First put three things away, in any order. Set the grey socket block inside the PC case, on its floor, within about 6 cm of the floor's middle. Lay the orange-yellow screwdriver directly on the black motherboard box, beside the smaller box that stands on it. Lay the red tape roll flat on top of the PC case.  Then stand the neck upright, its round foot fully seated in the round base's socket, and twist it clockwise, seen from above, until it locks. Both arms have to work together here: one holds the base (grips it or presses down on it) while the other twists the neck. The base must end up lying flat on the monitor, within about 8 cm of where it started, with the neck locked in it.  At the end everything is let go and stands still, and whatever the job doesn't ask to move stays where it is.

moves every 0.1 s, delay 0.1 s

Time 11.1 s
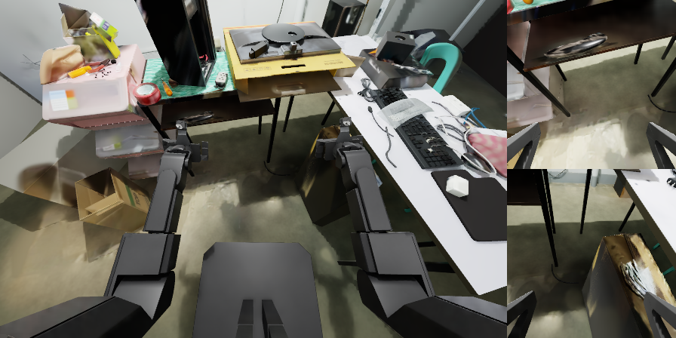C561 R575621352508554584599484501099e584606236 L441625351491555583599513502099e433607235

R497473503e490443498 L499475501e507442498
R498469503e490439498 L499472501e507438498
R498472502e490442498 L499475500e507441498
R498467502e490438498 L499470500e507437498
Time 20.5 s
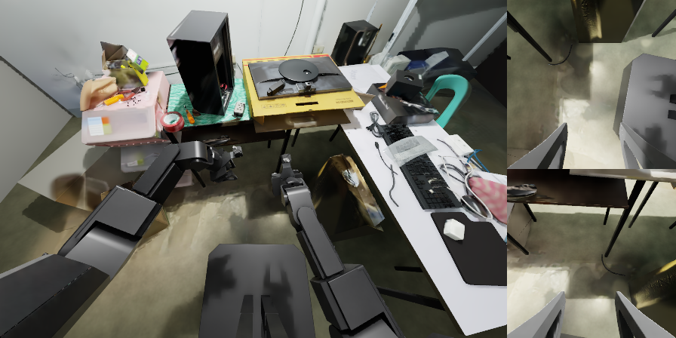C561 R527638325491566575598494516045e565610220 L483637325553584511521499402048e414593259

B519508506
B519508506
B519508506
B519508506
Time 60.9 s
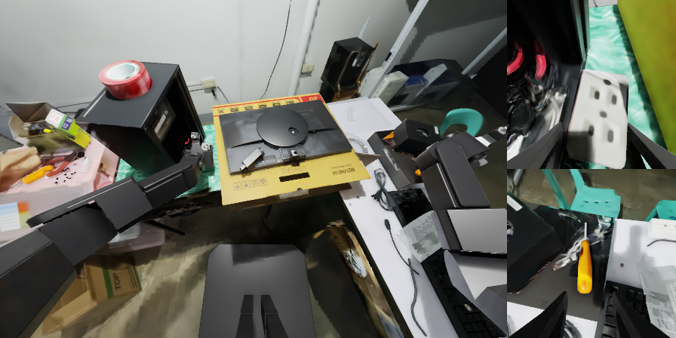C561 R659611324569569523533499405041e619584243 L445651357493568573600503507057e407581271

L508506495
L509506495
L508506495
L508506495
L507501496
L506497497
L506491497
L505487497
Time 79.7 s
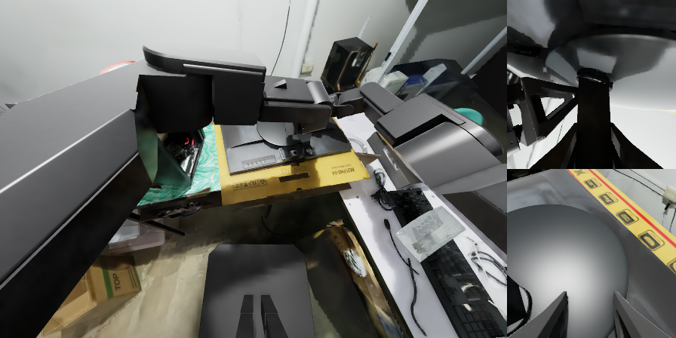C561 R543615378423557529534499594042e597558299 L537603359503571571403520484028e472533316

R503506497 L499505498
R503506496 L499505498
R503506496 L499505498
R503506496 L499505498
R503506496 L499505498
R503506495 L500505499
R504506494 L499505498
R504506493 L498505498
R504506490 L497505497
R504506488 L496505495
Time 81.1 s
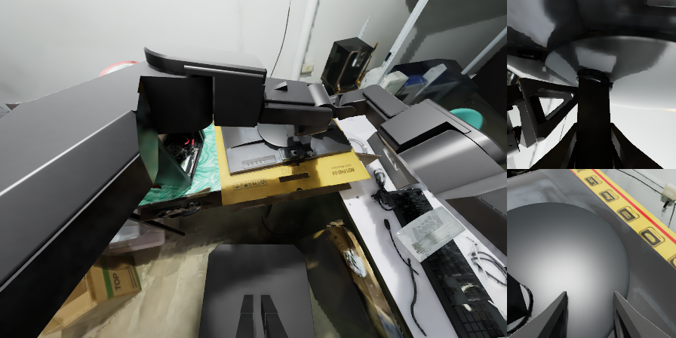C561 R544615376424558530535498594041e600560296 L537603358504570571403520486028e472534316

R504506483 L487506496
R504506482 L486506497
R504506482 L485506498
R503506482 L484506499
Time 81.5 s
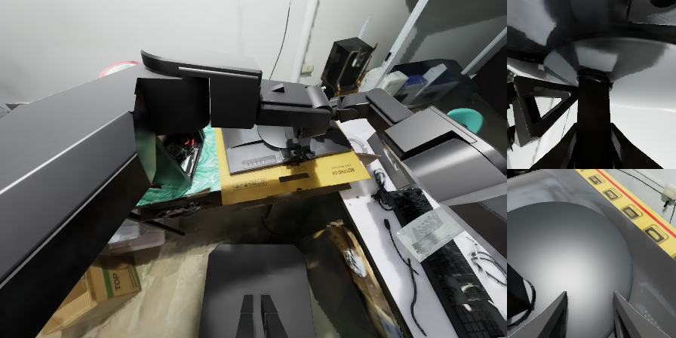C561 R544615373424558530535498593041e602563293 L537603356505570571403520487028e470535316

R503506482 L483506500
R503506481 L483506500
R502507482 L482506501
R502507482 L482507502
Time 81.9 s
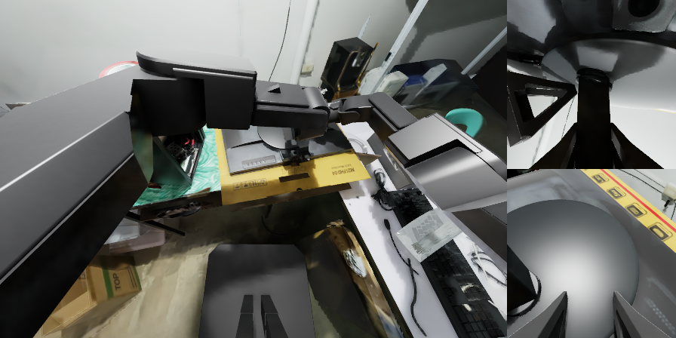C561 R545615371425558530536497593041e604565290 L536603355505570571403521487028e469535316

R501506484 L482507502498497500490
R501507484 L483507502498497500490
R501506486 L484507503498497501490
R501507487 L484507503499497501490
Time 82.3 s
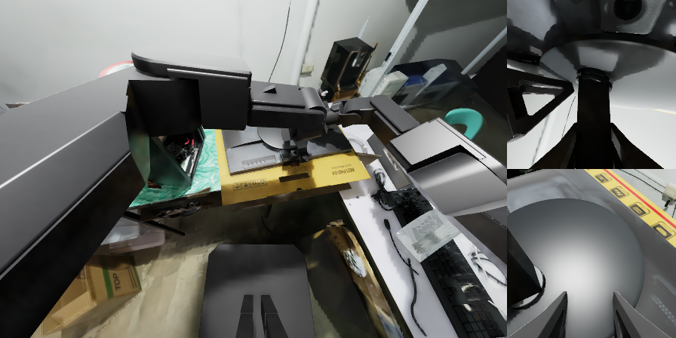C561 R545615368425558531536497593041e606566288 L534603354506570571403521488028e467535316

R501507488 L485507504499497501490
R501507488 L485507504498497501490
R501507488 L485506504498497501490
R501507488 L485506504498497501490
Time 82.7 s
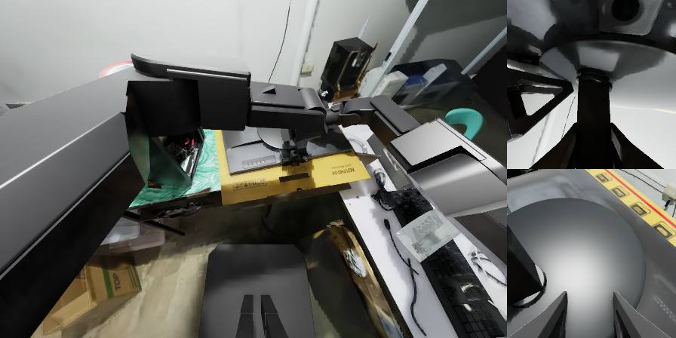C561 R545615368425558530536497593041e606566287 L534603354506570571403522488028e466536316

R501507488 L485507504498497501490
R501507488 L485506504498497501490
R501507488 L485506504498497501490
R501507488 L485506504499497501490
R502507488 L485507504499497501490
R502507489 L486507504498497501490
R501507489 L486506504498497501490
R501507489 L486506504499497501490
R500507490 L486506504499497501490
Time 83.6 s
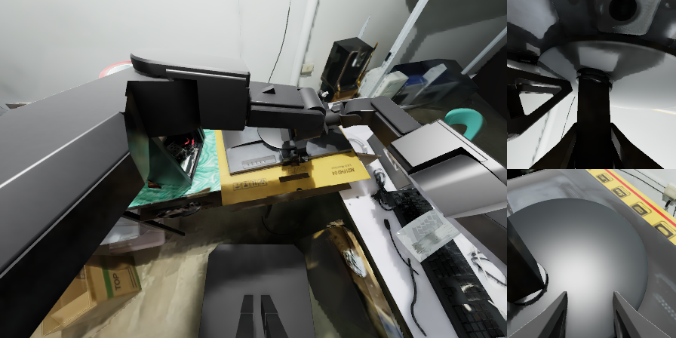C561 R545615367424558530536498593041e607567287 L534604354506570571403521487028e466536316

R500506492 L487506504
R501506494 L491502504
R502506494 L491502504
R502506494 L491502504
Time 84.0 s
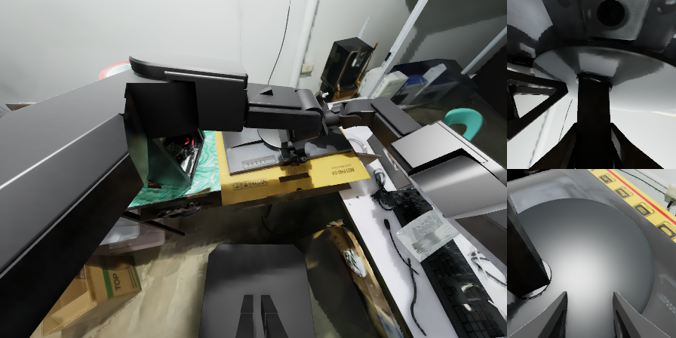C561 R544615367424557529535498594041e607567286 L533605354506571570403521486028e465536316

R502506494 L491502504
R502506494 L491502504
R502506494 L491502504
R502506494 L492502504
R502506494 L491502504
R502506494 L491502504
R502506494 L492502504
R502506494 L495502503499500501490
R502506494 L498502502499502501490
R502506494 L498502502500505502490
R502506494 L498502501501508502490
R502506494 L497502501501511501490
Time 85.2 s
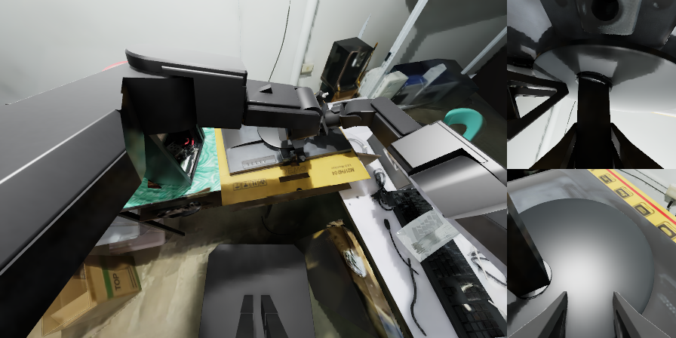C561 R544615367424557530535498594041e607567286 L533605354509572569403521490028e465534317

R501506494 L497502500501513501490
R500506495 L497502500501517502490
R500506495 L498502500501519502490
R500506494 L497502499501520502490
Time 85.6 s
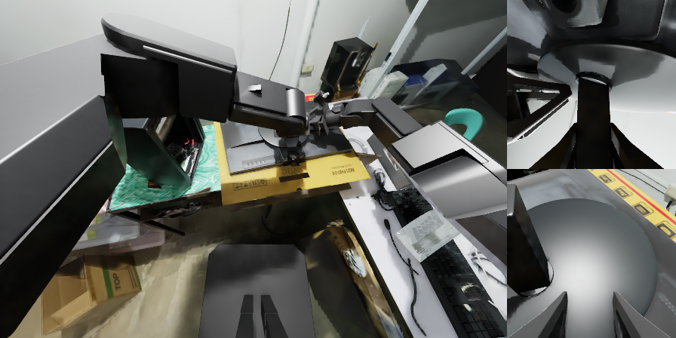C561 R545615367424558530535498594041e607567286 L533605355523572566403521510028e462527318

R500506495 L498502498501522502490
R499506495 L498502498501522502490e486489500 B500499495
R498506495 L497502498501521502490e484495500 B500499494
R499506495 L497502498500520500490
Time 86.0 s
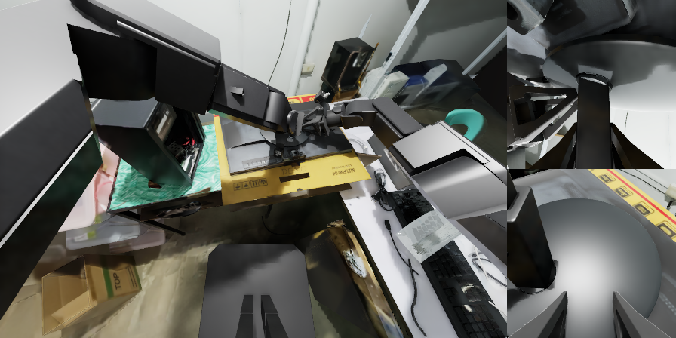C561 R545615366424558530535498594041e607567286 L533605356542571557411520540028e457520318

R499506495 L498501498500521501490
R499506496 L499501498500521502490
R500506496 L499501499501521502490e484506499
R500506496 L500501500501521502490e482512499
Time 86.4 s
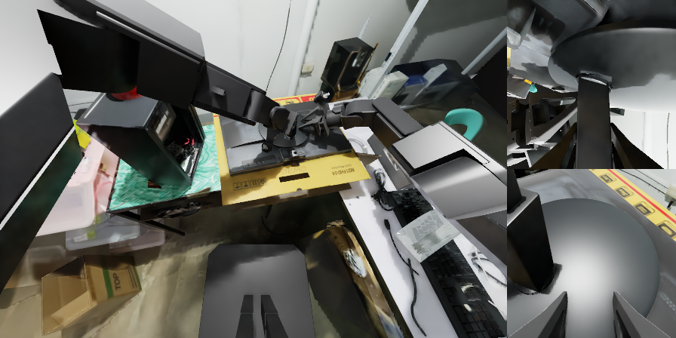C561 R545615366423557529534498594041e607567286 L533605356557571541428519567028e452518318

R500505497 L499502501498518498490
R500506497 L501501502500519500490
R501505498 L501501502501518501490e496512499
R501506498 L501501503501516501490e496515499
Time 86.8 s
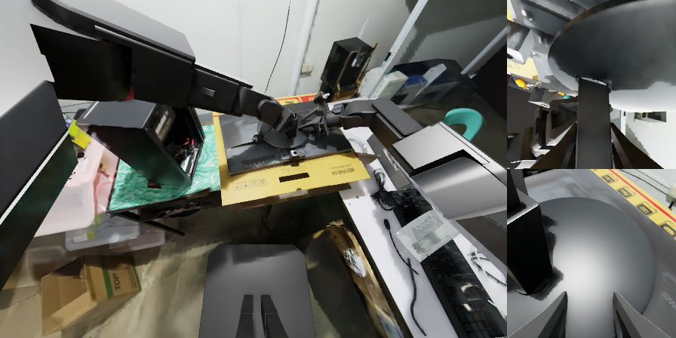C561 R545615365423557529534499594041e607567286 L533605355566571522451519585028e448521318

R501505498 L503501503499512498490
R502505498 L504501502501511500490
R502505499 L505501502501509501490
R502506499 L506501501501507501490e503510500
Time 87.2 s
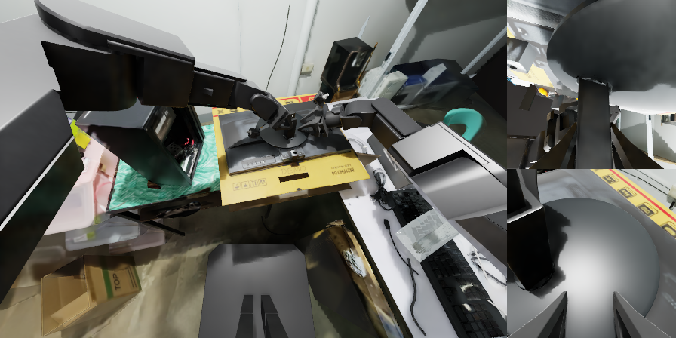C561 R544615365423557528534499594041e607567286 L532605356570571509467521592028e447525317

R502505499 L506501501502506501490e501511499
R502505499 L506498499
R502505499 L506495498
R502505499 L507492498
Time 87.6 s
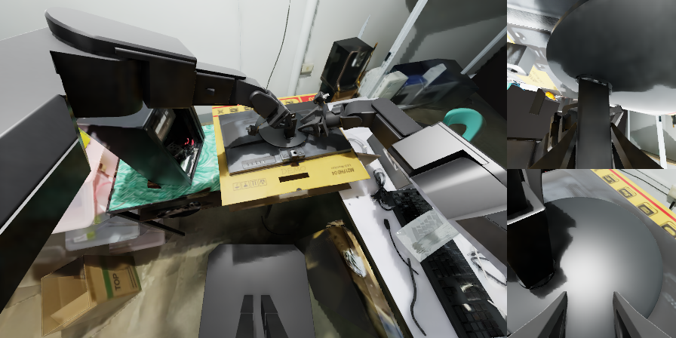C561 R544615365423557528534499594041e607567286 L532605356570572506472520594028e447527317

R502506499 L507490499
R502505499 L506490499
R502505499 L506490499
R502505499 L506491499
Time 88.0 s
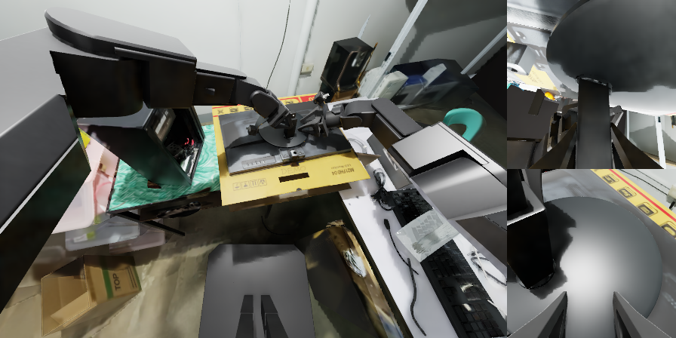C561 R544615365423557528534499594041e607567286 L532605356569572506471520594028e447527317

R502505499 L506490499
R502505499 L506490499
R502505499 L506490499
R502505499 L506493498
R502505499 L505494498
R502505499 L505495498
R502505499 L505495498
R502505499 L504495499
R502505499 L503495500
R502505499 L503495500
R502505499 L502496500
